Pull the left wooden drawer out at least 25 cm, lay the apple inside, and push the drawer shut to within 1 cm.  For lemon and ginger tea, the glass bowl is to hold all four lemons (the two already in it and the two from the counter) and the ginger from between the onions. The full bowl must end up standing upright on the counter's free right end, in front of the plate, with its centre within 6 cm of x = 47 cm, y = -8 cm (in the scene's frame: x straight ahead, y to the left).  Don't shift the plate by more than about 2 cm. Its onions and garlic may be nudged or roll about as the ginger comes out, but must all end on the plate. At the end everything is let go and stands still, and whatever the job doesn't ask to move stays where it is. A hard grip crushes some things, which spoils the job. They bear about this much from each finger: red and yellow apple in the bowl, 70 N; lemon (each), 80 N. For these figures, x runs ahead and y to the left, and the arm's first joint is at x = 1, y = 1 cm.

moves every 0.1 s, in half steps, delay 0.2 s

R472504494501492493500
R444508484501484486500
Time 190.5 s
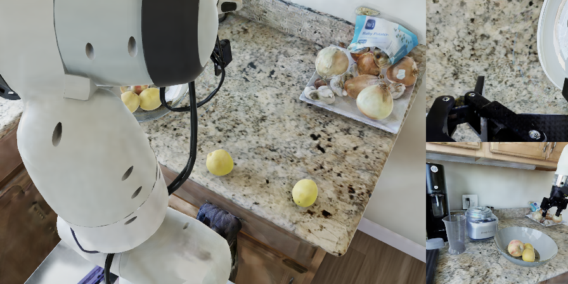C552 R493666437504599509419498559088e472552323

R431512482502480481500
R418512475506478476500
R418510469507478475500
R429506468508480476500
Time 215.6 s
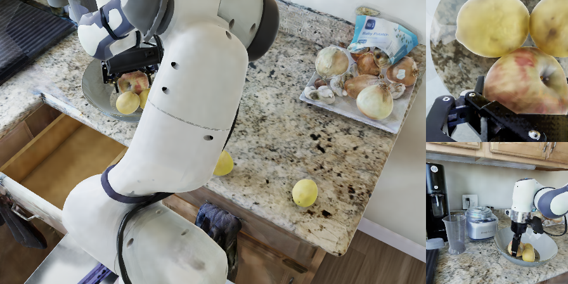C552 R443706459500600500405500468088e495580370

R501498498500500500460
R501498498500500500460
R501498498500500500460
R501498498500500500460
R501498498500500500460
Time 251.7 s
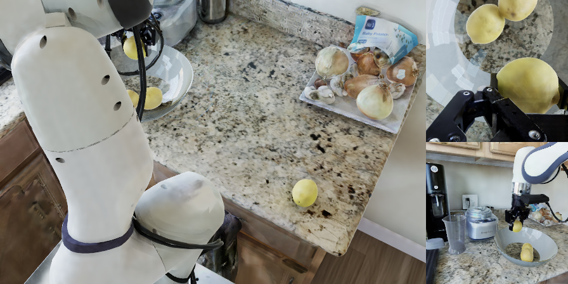C552 R449677465499600500405500533061e455566354

R503552500
R503578500
R503596502
R500576503
R499570504
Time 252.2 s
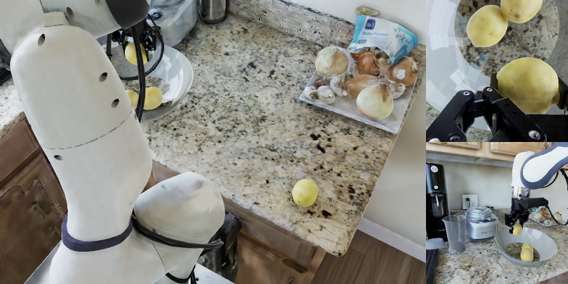C552 R449683465501600498406502533061e453568356

R499558504505498504490
R499552504505498506490
R500540503505496506490
R500536503506496505490
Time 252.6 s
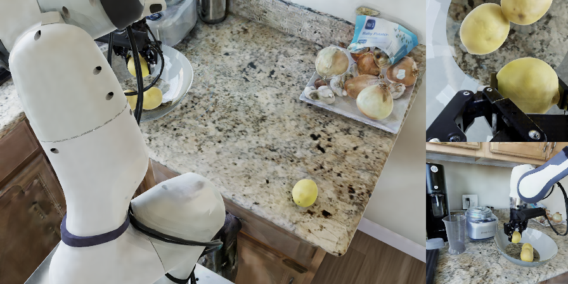C552 R449694465502600498406503534061e451572360

R500532503505496504490
R499530502505496504490
R499528502505496504490
R500526503506496505490
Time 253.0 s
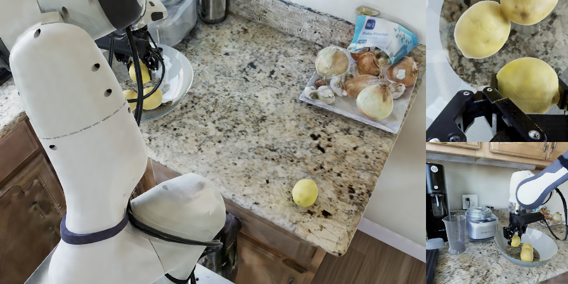C552 R449699465502600498406503535061e450574362

R500524503506496505490
R502524501505496506490
R503522500504496505490
R503516500505496504490
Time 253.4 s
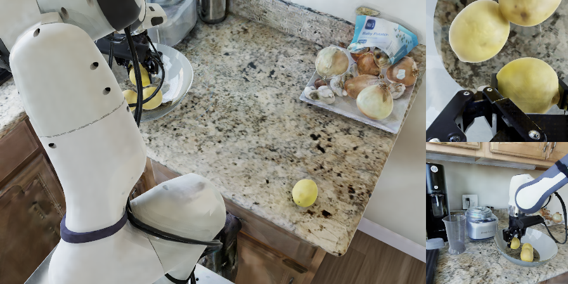C552 R449702465502600498406503535061e449575364

R503510502505494504490
R500506503506494505490
R500504503506496505490
R500504503506496505490
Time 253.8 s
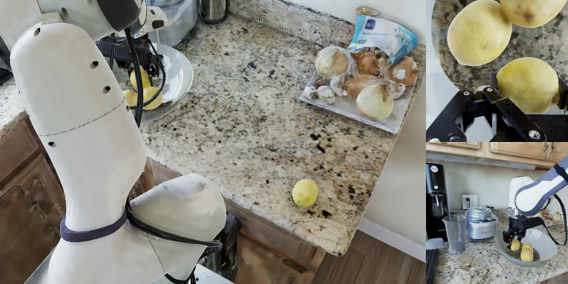C552 R449704465502600497406503535061e449576364

R502504501505496504490
R501504498503496502490
hold
hold
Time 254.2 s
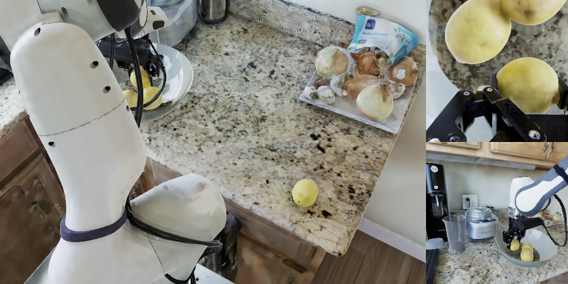C552 R449704466501600499406501534061e449576365

hold
R498496499
R498496499
R498496499
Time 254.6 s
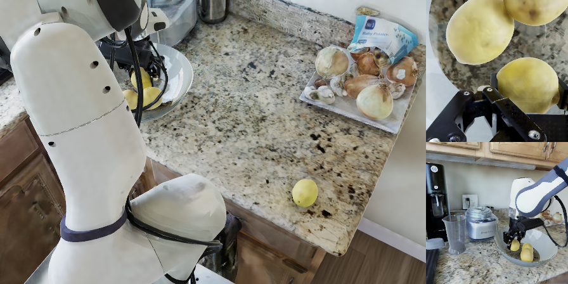C552 R450705465501600500405501533061e449576365

R498494499499500502527
R498494499499500502527
R500494497499500502527
R500496497499500502520
R501460496499500502510
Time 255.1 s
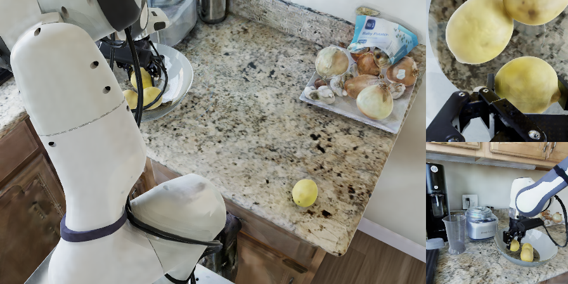C552 R449705466500600500405500533073e449576364

R502426494
R507392488
R517370481
R541378461
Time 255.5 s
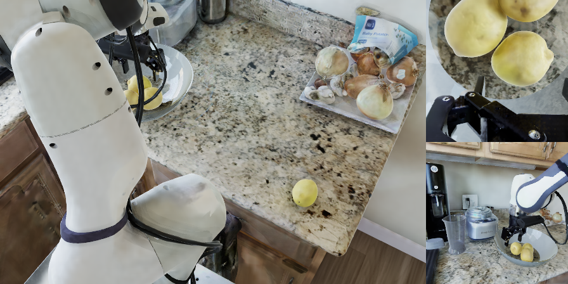C552 R449699466498600501405498533088e451574362

R559396440496502495500
R573438422495504494500
R579472414495506494500
R570492420496506495500
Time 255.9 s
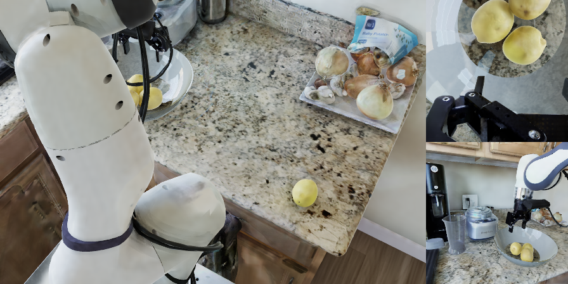C552 R454681464497600502405497531088e457566354

R567502423498504493500
R568504429499502494500
R563504438
R566502437
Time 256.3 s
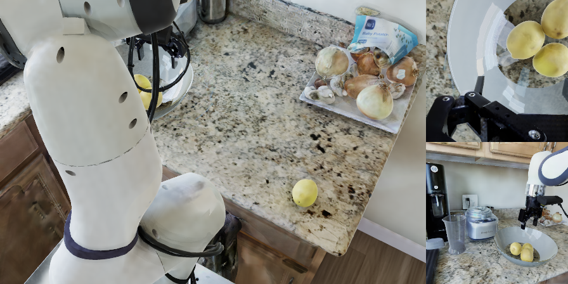C552 R465679453498600499405498532088e464560346

R570502438
R567500443
R571500441
R575498439
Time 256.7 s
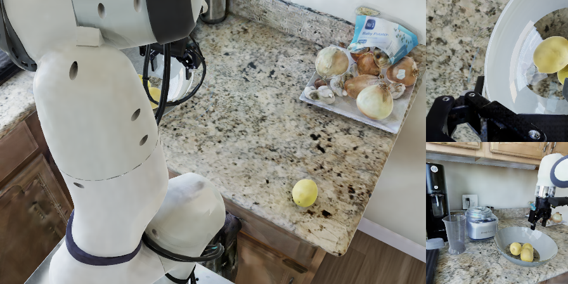C552 R474680444499600498406499533088e469556340

R573498445
R574498443
R577498443
R572498447
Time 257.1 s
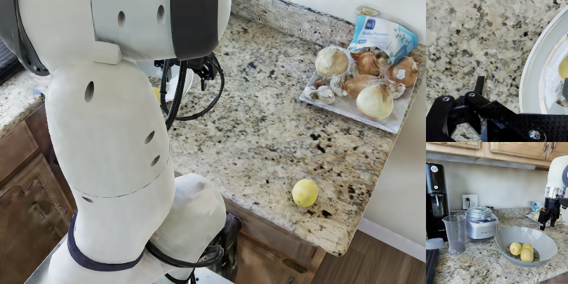C552 R484680435499600498406500533088e476554333

R576498445
R577498443
R573498448e529494446
R576498447e526496444
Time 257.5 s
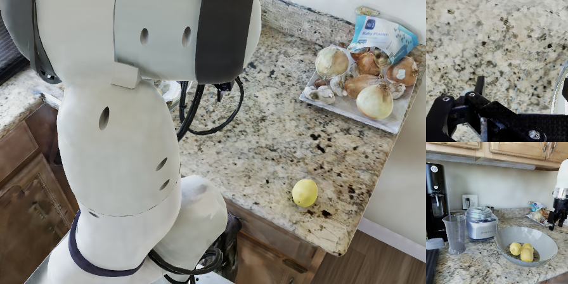C552 R493681426499600498405500533088e482553326

R580498446505500496500
R575498449505500496500
R576498447
R577498446
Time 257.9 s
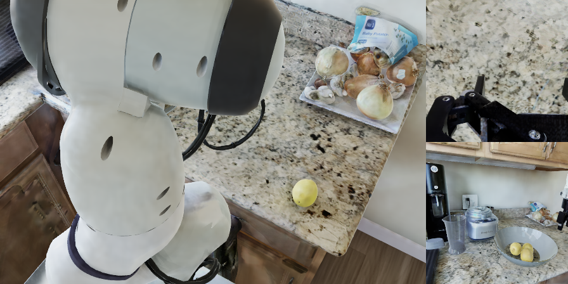C552 R503681417498600498405499533088e486552319

R575498449
R579500447
R581500444
R578500449
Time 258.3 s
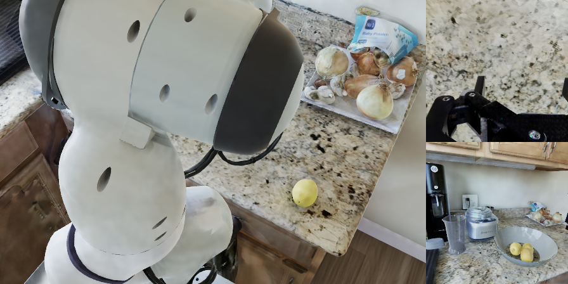C552 R513682408498600499405499532088e489552312

R580500446
R584500444
R580500446e500504467
R584500444e499504469
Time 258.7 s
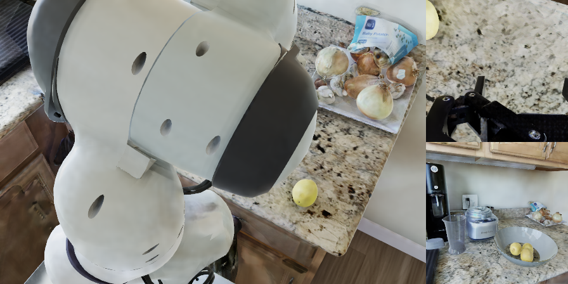C552 R522682400498600499405499532088e491553305

R586500440
R583500445
R584500444
R582500442
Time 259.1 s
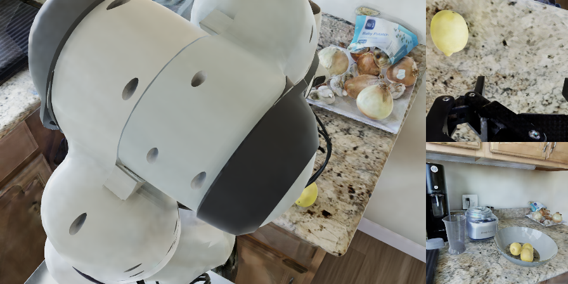C552 R532682392498600500405498532088e491553300

R581500444
R563500458
R557498463
R552498469
